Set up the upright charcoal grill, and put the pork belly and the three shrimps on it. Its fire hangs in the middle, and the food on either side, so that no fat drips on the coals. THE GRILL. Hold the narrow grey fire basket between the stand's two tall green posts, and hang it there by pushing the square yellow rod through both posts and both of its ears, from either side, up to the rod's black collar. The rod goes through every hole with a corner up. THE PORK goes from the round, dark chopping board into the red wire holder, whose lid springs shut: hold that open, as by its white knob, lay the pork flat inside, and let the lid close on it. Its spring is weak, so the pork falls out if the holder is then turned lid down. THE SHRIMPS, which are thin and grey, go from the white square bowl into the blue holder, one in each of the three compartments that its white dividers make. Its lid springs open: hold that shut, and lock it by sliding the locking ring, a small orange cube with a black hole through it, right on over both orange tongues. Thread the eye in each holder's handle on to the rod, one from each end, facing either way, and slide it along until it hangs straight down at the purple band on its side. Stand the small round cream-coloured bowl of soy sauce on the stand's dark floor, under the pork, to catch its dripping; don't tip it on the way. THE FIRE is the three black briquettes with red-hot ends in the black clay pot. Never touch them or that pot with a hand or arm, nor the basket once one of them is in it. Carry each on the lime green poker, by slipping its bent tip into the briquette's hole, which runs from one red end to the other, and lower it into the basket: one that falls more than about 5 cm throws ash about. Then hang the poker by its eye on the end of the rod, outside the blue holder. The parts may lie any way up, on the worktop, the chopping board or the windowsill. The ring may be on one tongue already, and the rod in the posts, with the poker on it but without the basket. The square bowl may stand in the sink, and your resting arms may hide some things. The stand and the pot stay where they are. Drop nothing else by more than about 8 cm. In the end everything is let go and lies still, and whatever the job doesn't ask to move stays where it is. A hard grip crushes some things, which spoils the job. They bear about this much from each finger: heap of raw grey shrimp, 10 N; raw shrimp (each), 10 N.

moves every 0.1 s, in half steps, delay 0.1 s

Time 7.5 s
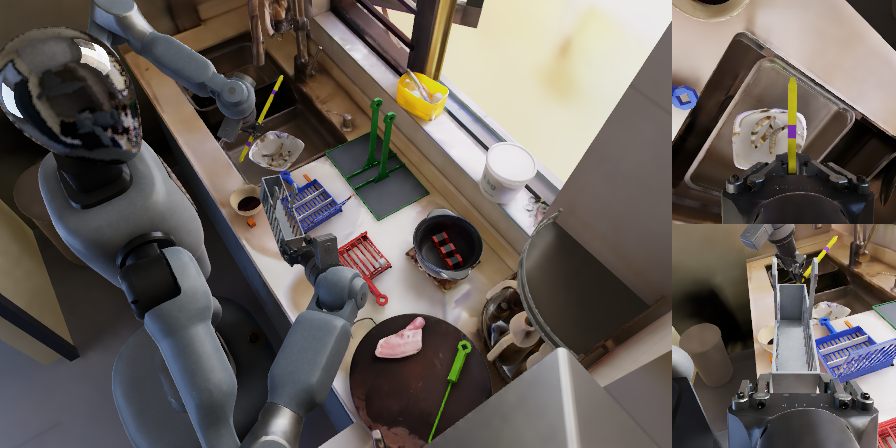C558 R473759408460555574592521534050e470714268 L441780508499589545412478542010e367684516

R475442593501520510490e563504544 L548460541523550512491
R493452587499522508490e586448540 L544466536521546512491
R504464578496522504490 L544468534521544510491e515452490
R508466580496524502490 L543468530519544510491e511446489
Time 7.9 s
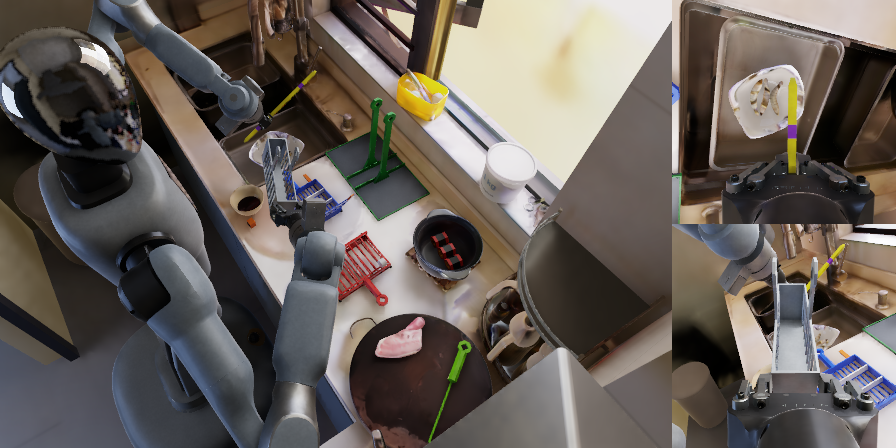C558 R470749427469552580594530517050e481719278 L452773516511581558435462565010e373675515

R508466582496526504490e571490569 L539464532519544510491
R516472577496526502490 L539468530519542510491
R522478574496528500490 L535472529517540508491e489472493
R523484568494530501490e551520591 L537472528517540508491e487468491
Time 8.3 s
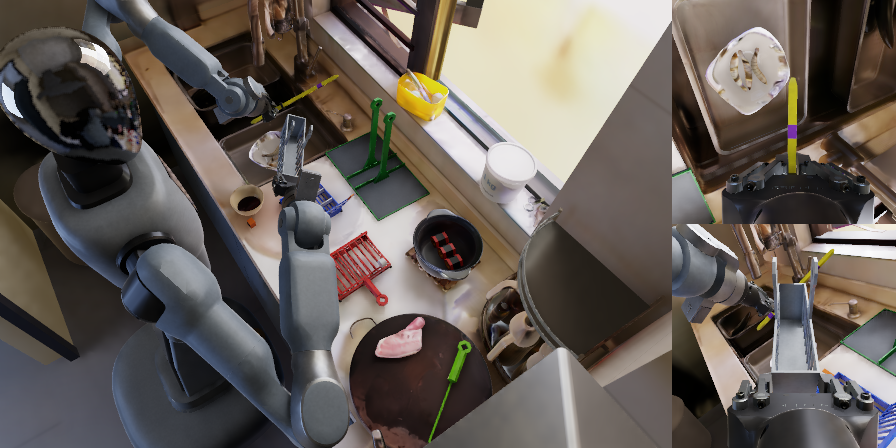C558 R474744442485555582594533496050e494718292 L460767522525574563461448576010e373668513

R523488564492532499490e554504597 L537468532519540510491
R526494558490532497490 L539468532519540510491
R524498554490532497490 L540466534517540510491
R524510540485536495490e538494615 L542464536517540510491e490448481
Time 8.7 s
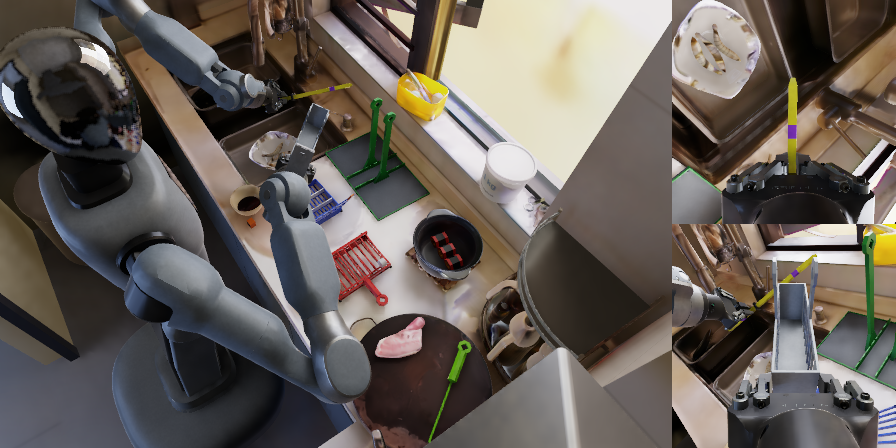C558 R480744454505561579590531470050e503722312 L469761528539568562490436576009e369662511

R521520530483538494490e534482617 L544458542515538511491e501430472
R522524522481538492490 L549450545515540513491
R520528518481538492490 L551448549518540514491
R520530516481538492490 L551448551516540515491e526422457
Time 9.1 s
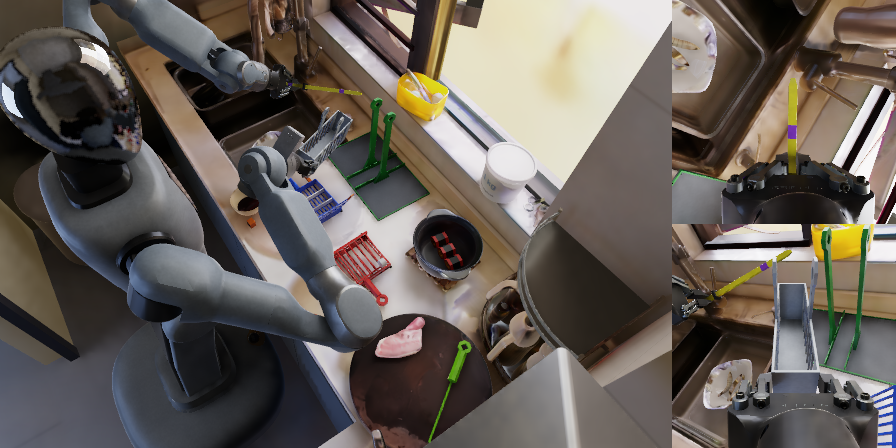C558 R486749459529570566579521442050e509718335 L478754534551566555519429568010e368651507

R519534512479540492490e535330623 L557446551514540515491e537416452
R529530509479540490490e523268626 L571426567518548518491
R545518510478538484490 L584418574518556522491
R533512509485526487490 L572428555516538517491
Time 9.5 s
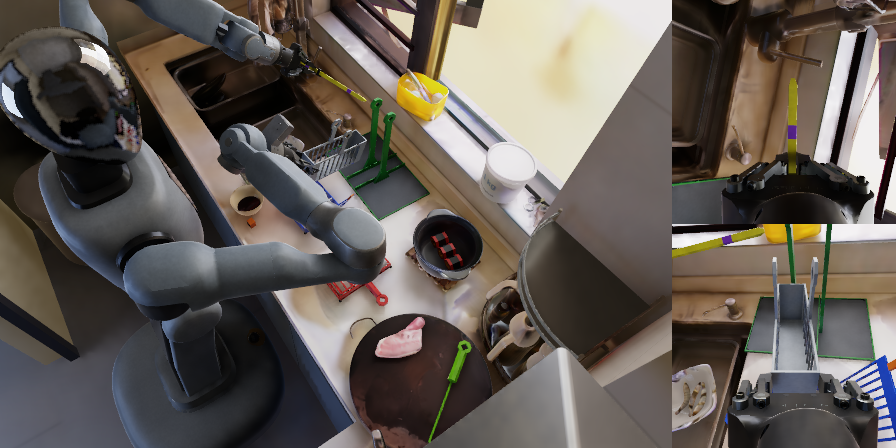C558 R488757460547577543559508420050e512693359 L492744542559570541550429549010e375638499

R521504510491516491490e476428557 L555450529511520509491
R511502505498508496490e483446528 L535482490502512504491
R505494508 L521490486
R502496502 L509498489
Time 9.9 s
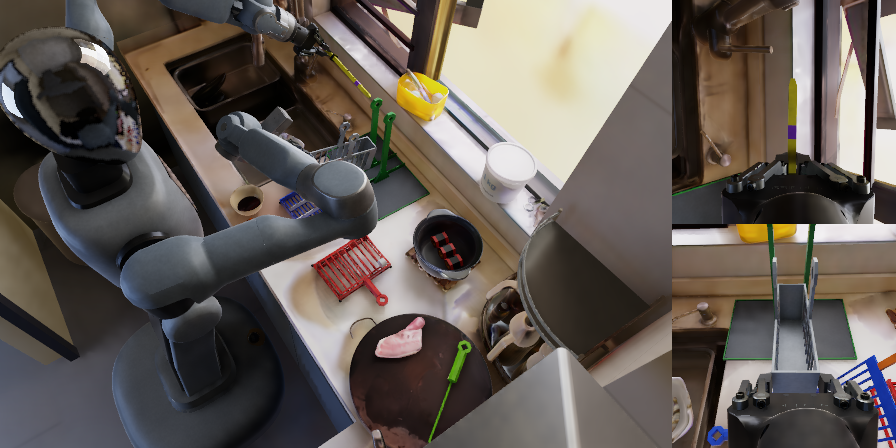C558 R492759460555577533551501414050e508677371 L501736546560571536561430536009e382634495

R498498504e496486504 L505498493
R496498504e496486504 L504498498
R498494504 L504496498
L504496500
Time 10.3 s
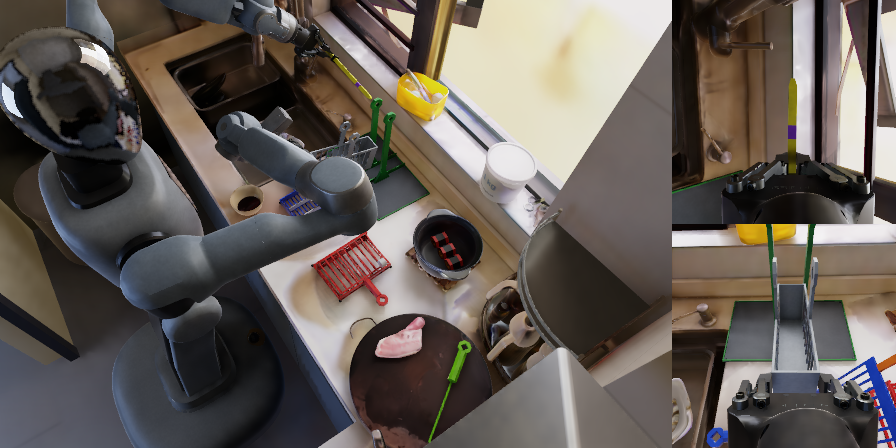C558 R492759461555577533551500414050e508675371 L501736545560571536561430536009e382634495

L504496500
L504496500
L502498500
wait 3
R507504505502500496490
R513506509503498494490
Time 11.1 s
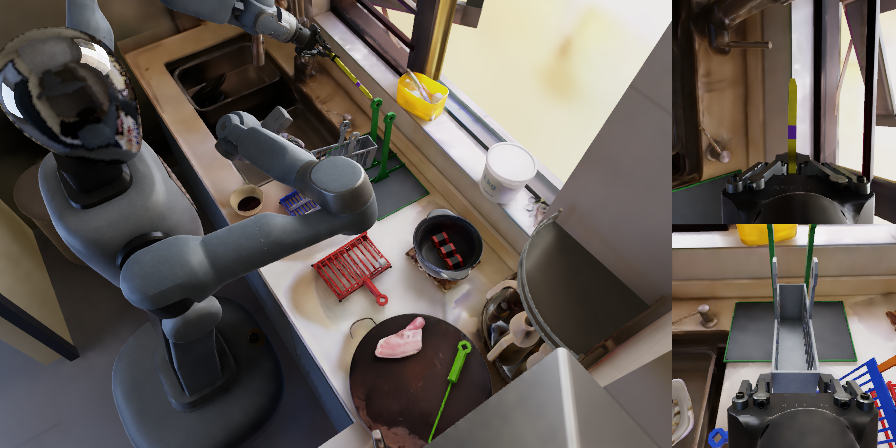C558 R492758461555576534551501414050e507674372 L502736545561571536561430536009e382634495

R530504519503498492490e487468513
R547502525505500489490e487462513
R560494532505502487490
R564496536507502489490
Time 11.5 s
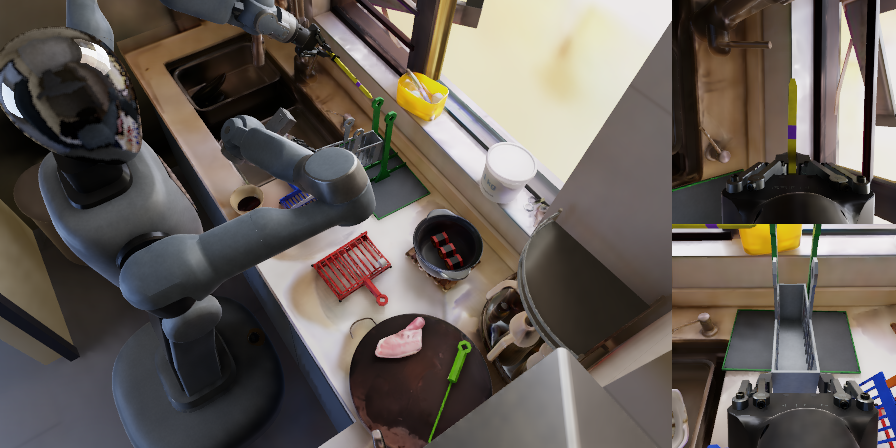C558 R498759465559572536552500415050e506671373 L502736545561571536561430536009e382634495

R560498534507502489490
R557502530505502489490e495496509
R553502529505502491490e495498511 L501500494
R555498529505502491490 L505500489
